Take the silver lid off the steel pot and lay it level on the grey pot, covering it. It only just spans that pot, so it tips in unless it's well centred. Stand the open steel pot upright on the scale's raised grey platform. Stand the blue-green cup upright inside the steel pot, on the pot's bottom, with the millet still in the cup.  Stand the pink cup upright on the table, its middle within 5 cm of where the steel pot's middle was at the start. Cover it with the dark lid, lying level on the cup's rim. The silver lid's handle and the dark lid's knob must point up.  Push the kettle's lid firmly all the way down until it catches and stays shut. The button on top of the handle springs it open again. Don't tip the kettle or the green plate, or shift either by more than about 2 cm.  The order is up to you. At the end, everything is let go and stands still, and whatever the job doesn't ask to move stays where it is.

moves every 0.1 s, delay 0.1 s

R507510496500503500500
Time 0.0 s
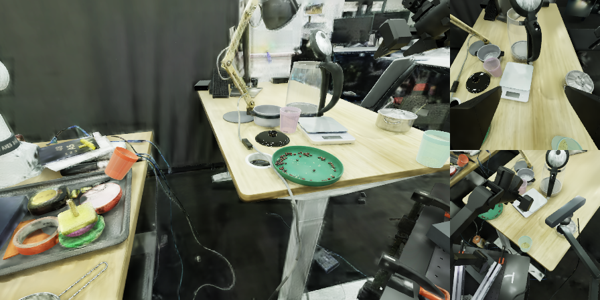C529 R609516407485567573598499521086

R513520493500505500500
R522536489500509501492
R527544487501511501491
R531551490501514500492
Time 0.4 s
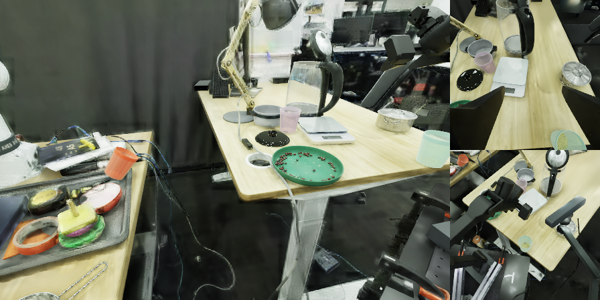C529 R615527403491567574599499513078

R532554494501515500493
R531554506501516501491
R529553516501516501492
R533537532501513501492
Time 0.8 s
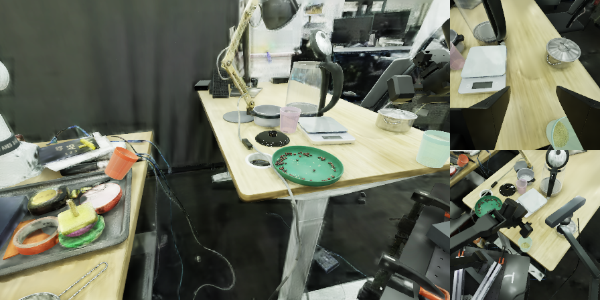C529 R628548402507566575600499492061

R538524542501511500494
R541507550502509500494
R540500551501507500500
R539494548501506500500
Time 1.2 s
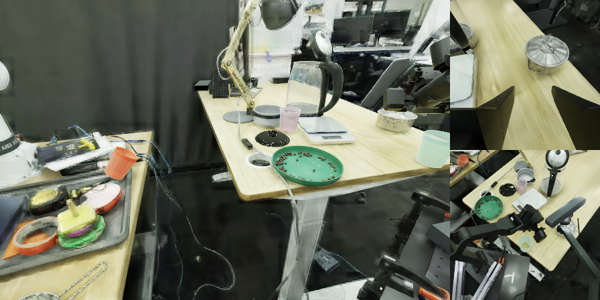C529 R643558418518566573597500476049

R534493544501505500500
R525493533501503500494
R518494524500502500495
R509497512
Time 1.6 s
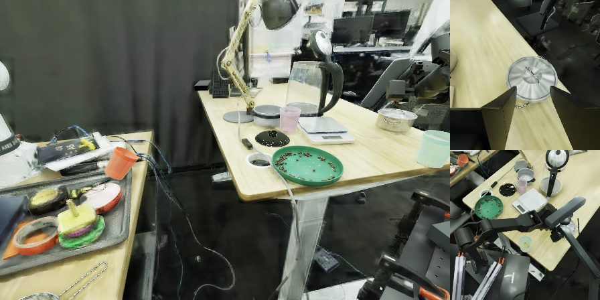C529 R656556434523565573595500470044

R502499504
hold
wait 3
R502509509
R505518518
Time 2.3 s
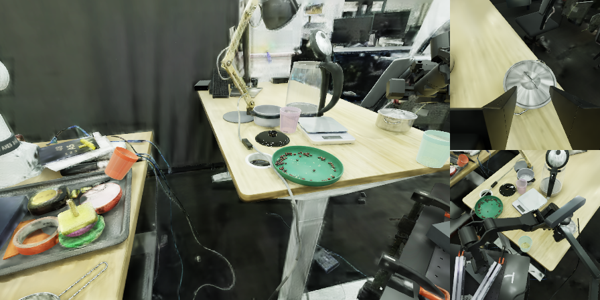C529 R657556436523565572595500470044

R506522522
R506521522
R505517518
R504513514
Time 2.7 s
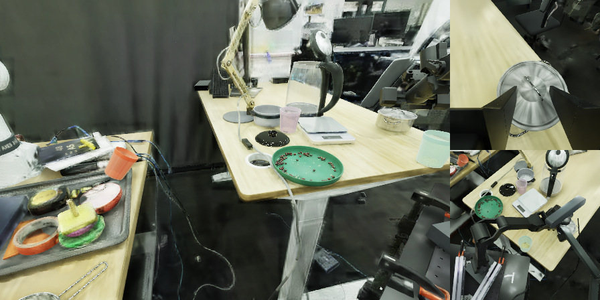C529 R659565444523566572595500470044

R502507508501499499460
R501501503501499499460
R500502500500500500472
R500502499500500501493
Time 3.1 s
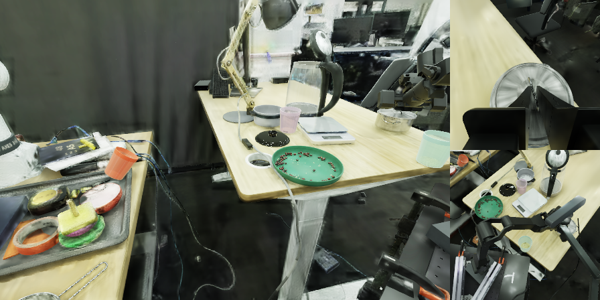C529 R661567447523564573596499470004

hold
hold
hold
hold
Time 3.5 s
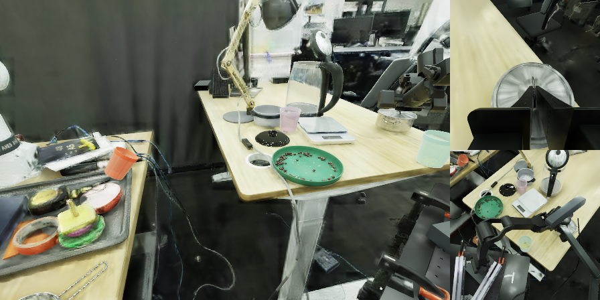C529 R661567447523564573596500470002

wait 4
R499489500
R499478500
R500472500
R501469501
R501480501
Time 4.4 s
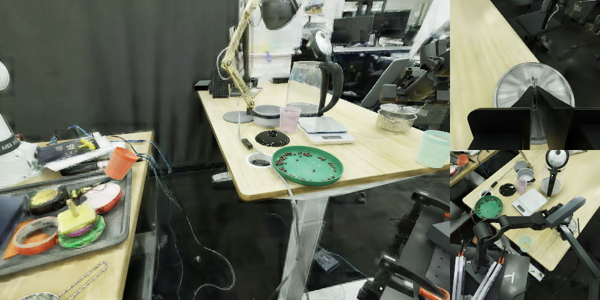C529 R660561446522566572596500471002

R501490501
R501495501
R501496501
R501497501
R500498500
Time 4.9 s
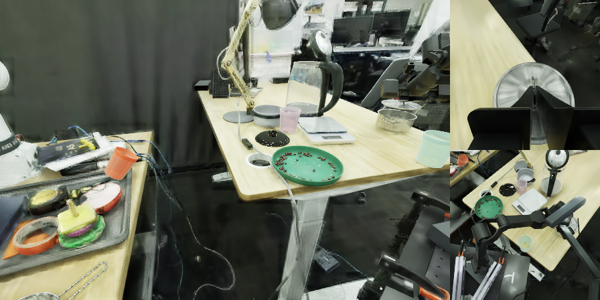C529 R660558446522565572596500471002

hold
hold
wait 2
R486499496499498500498
R473496493500496500498
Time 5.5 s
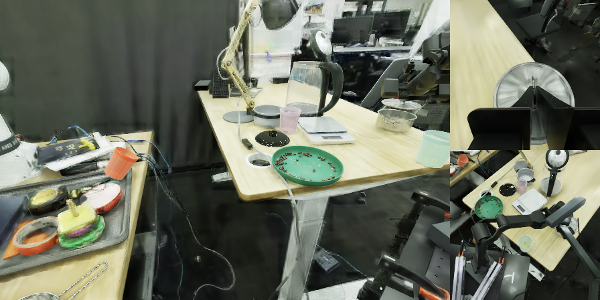C529 R660558446522565573596500471002

R456495488500494500498
R448495485500493500498
R444495485500491500498
R443497485500491500498
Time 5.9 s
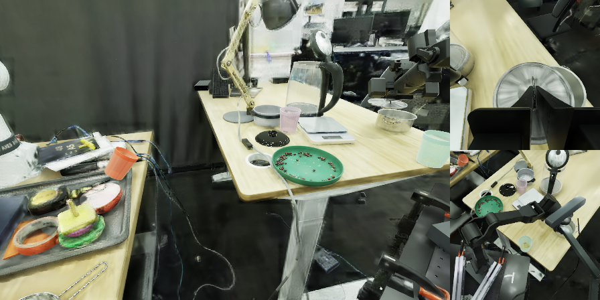C529 R641555442515565574598500480002

R443497486500490500498
R443497487500489500498
R442499489500487500498
R441501490500486500498
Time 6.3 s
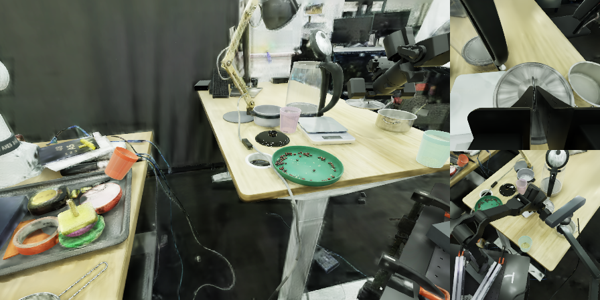C529 R618554437504565576600500495002

R441503494499486500498
R441501497500487500498
R442501500500488500498
R441500502500489500498
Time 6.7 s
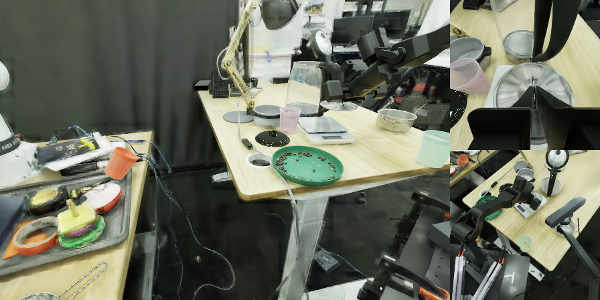C529 R594554435489565575599500514002

R440498504500490500498
R441498504500491500498
R443498504500492500498
R443498505500492501498
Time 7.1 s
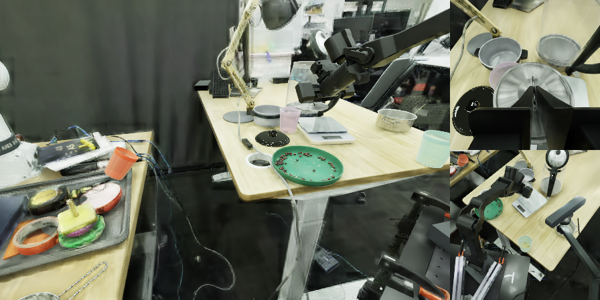C529 R570554437479565573596500528002

R455498504500494500498
R467498503500496500498
R484499502
R495500501
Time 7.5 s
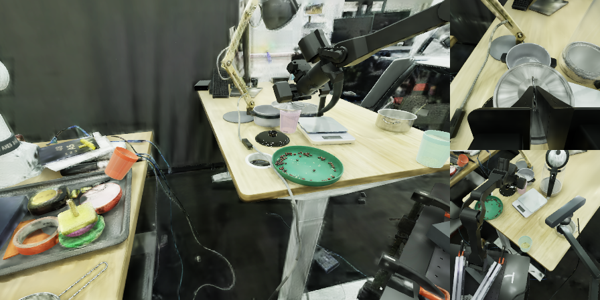C529 R554554438473565571593500536002

hold
hold
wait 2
R496499512501500500498
R492497524
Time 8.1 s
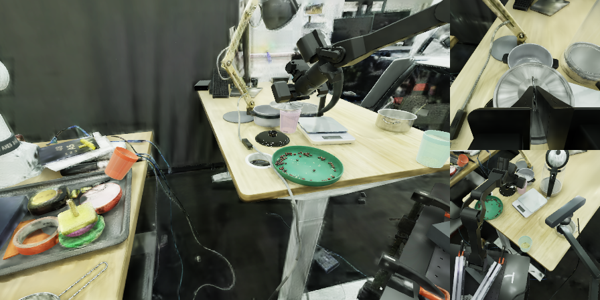C529 R553554439473565571593500536002

R488495534502500501498
R485494539503500501498
R484495540
R484495540502500501498
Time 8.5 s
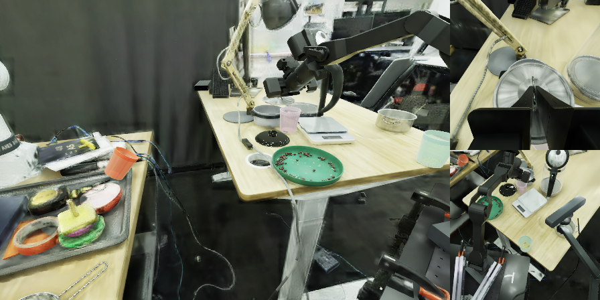C529 R548553453473563573594500535002

R488502531
R491509525500500500498
R495514513498500499498
R498515504497500499498
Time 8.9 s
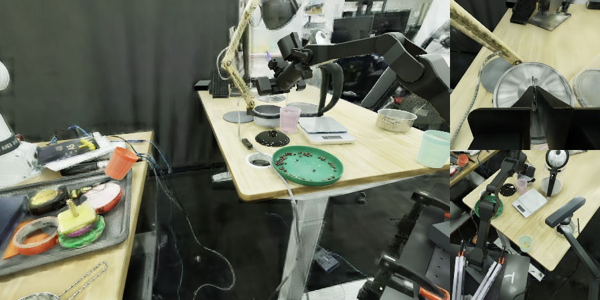C529 R544556465473562573594500534002

R500515500
R500515500498500499498
R501516500
R501513500
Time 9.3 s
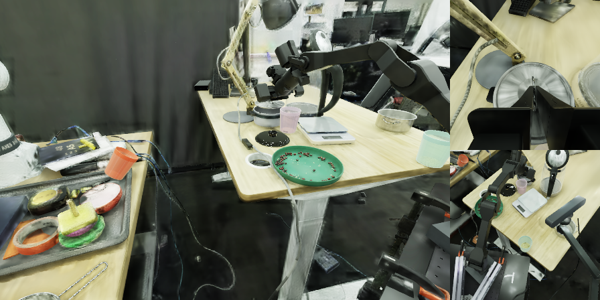C529 R544562465474565571594499535002

R500511500
R500508500
R500503500500500500516
R500501500500500500516
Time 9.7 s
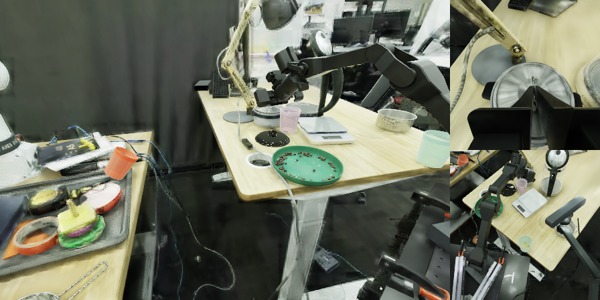C529 R544566465474565571594499535003

R500499500500500500514
hold
hold
hold
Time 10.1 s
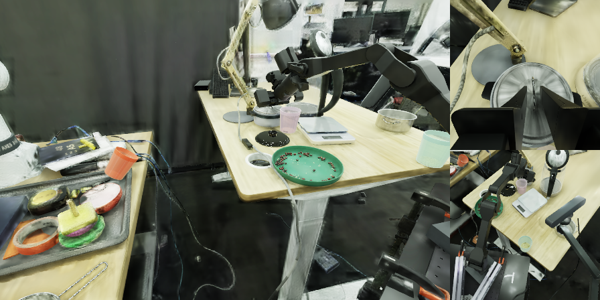C529 R544566465474565571594499535017

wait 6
R500487499501500501500
R501474499
R516462495504500501500
R532457492506501502500
R544459489507502502496
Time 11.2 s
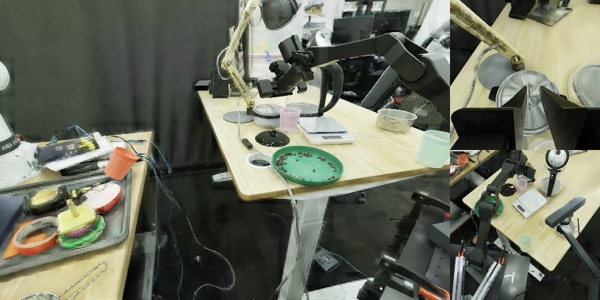C529 R548555464473562573594500534017

R550459487508503502500
R550458485508503502495
R548457485508503502500
R547455485508502502500
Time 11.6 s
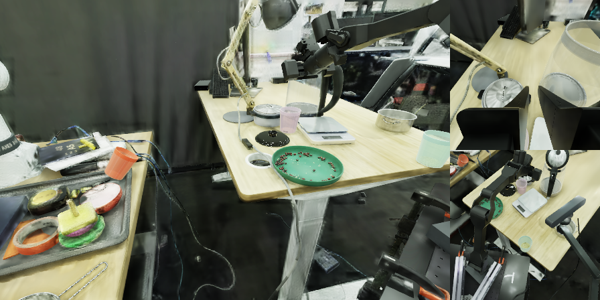C529 R567537459474553581595499531010

R546454486508502502500
R547455498508503502500
R547455509509503503500
R541461522509503503495
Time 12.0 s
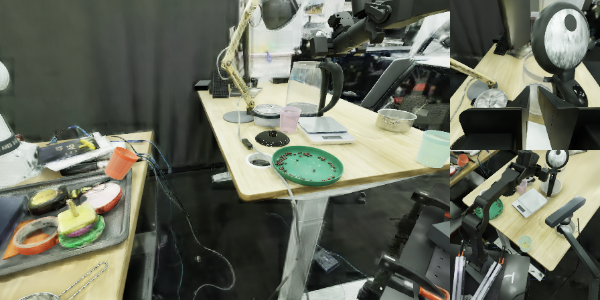C529 R586518457476542587596499527010

R535466530508502502495
R523477528506502501500
R515487523504501501500
R506494512
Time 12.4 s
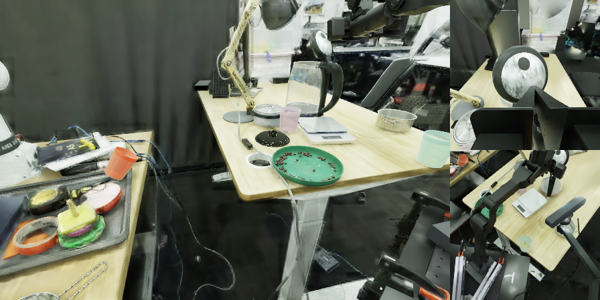C529 R599506468478533592597500524000

R501499504
hold
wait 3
R494505507
R488511513
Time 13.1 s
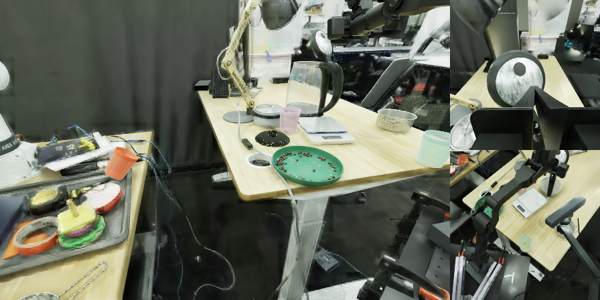C529 R600506470478531592597500524000

R484513518
R483513519
R484511519
R486510518
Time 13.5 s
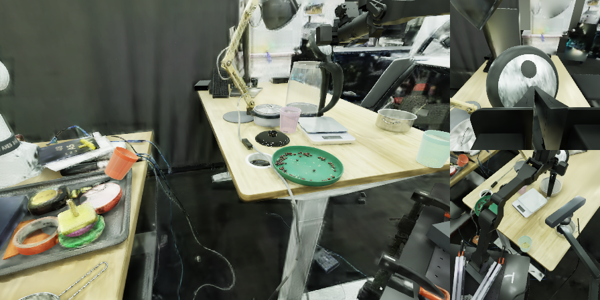C529 R593511477477532592597500524000

R487515517
R488519515
R493520509
R497520504
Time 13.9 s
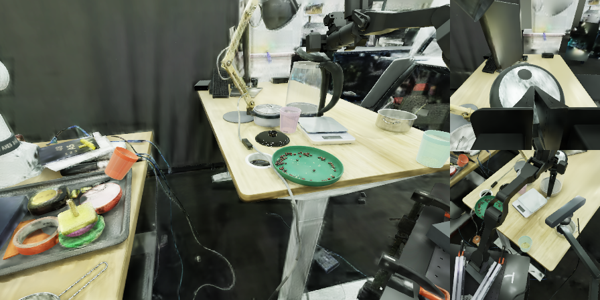C529 R589517483478531592597499524000

R499520502
R499524502
R499527501
R499528501
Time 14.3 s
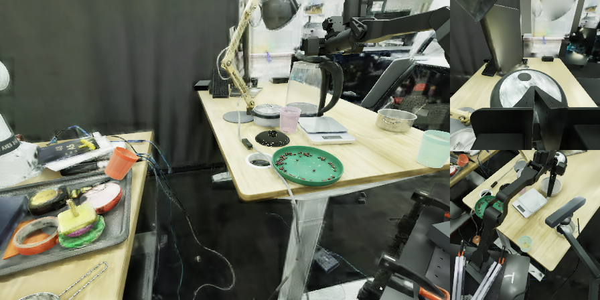C529 R588518484477526594597499524000

R499523501
R500519501496500499500
R500516501497500499500
R500516501497500499500
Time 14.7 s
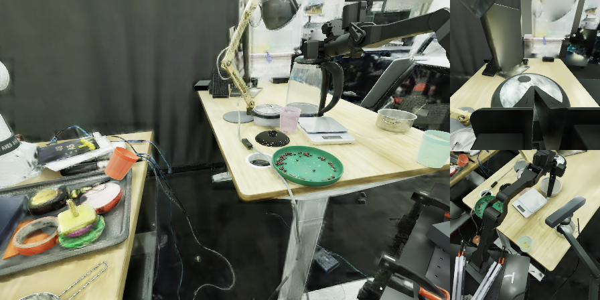C529 R588520483477525594597499524000

R500516501496500499500
R500516501496500499500
R500516501496500500500
R500517501496500499500
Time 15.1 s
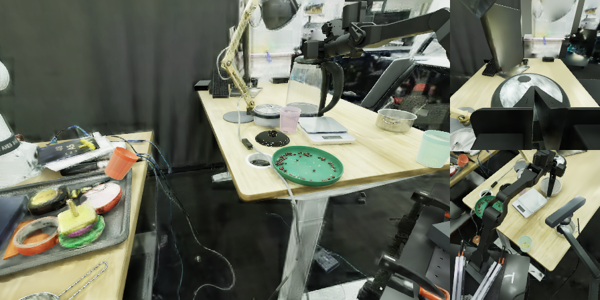C529 R588520483477525594597499524000

R501516501496500499500
R501501501496500499500
R501485501497500499500
R503478491496501499505
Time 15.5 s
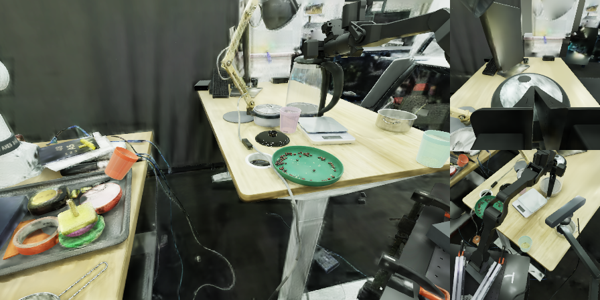C529 R588521484477528593597500524000

R506472482496502500505
R512494463495503500507
R517521447493504500507
R519540440491504500507
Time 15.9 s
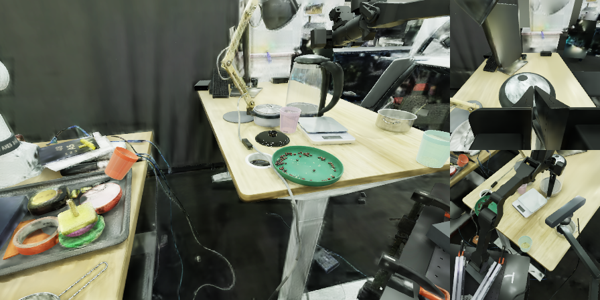C529 R592516473480535591598501521003

R519542440490505500500
R522535440490506500506
R526536441489506500500
R536533445485508500509
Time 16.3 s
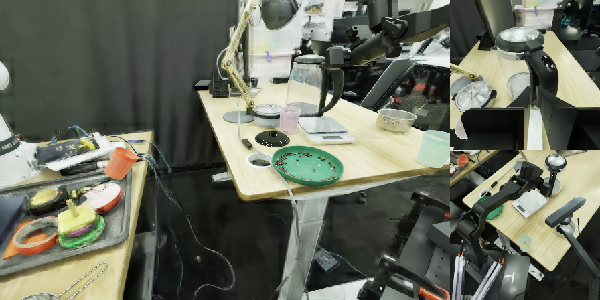C529 R599531448486548587599503514009

R545529449482510500507
R557524468477513500512
R564521486474514500508
R560527510476513500511
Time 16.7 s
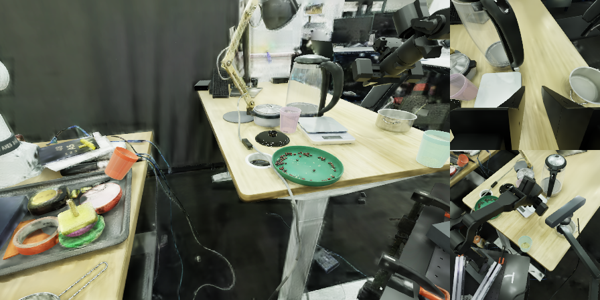C529 R619541431499570572600505497025

R553536527478512500506
R543538538482510500509
R537537539485508500500
R525529531490506499505
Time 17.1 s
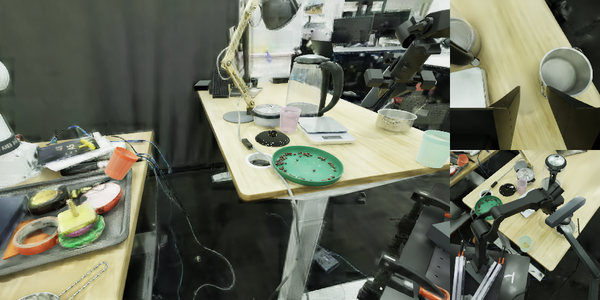C529 R640555441508587548598502480037

R517521523493504499500
R508509511497502500500
R502502504
R500499500
